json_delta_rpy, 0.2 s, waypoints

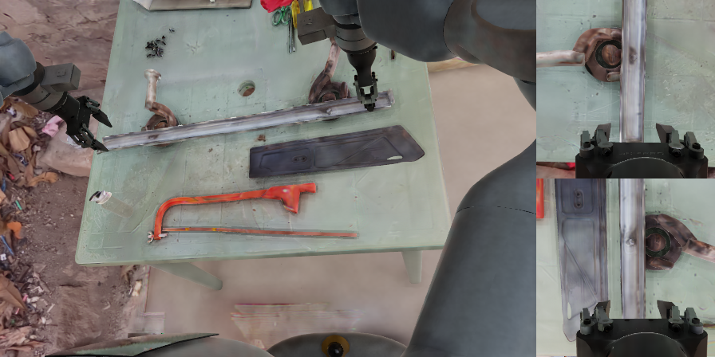R 588 -179 71, 0 0 -100, 100 1 0, 64. L 581 419 73, 0 0 -100, -100 -2 0, 63. Camera 93 -213 859, 38 27 -88, 0 -96 -29

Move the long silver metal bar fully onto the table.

{"right": {"position": {"x": -14.6, "y": -7.2, "z": 50.4}, "rotation": {"roll": 0.3, "pitch": -0.3, "yaw": 0.2}}, "left": {"position": {"x": -12.5, "y": 9.9, "z": 47.3}, "rotation": {"roll": -0.2, "pitch": -0.2, "yaw": -0.2}, "grip": 0.62}}
